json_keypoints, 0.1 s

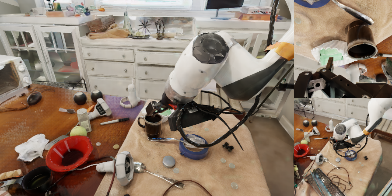R 594 66 143, 42 -36 -83, 62 78 -3, 84. Camera 383 528 511, 44 -73 -52, -85 -52 0
{"arm": {"points": [543.3, 109.5, 242.6, 561.8, 24.9, 144.6, 626.5, 106.8, 141.6]}}

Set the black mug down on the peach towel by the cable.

{"arm": {"points": [553.1, 117.8, 224.4, 573.7, 35.1, 125.2, 638.0, 116.9, 124.9]}}
